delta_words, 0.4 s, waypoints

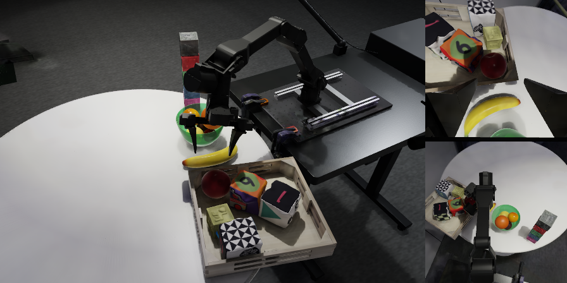R -1 627 656, -10 82 -56, -99 -15 -4, 86. Camera 741, 0 67 74, 100 0 0

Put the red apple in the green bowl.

R right 13 down 16 near 17 ccw 6
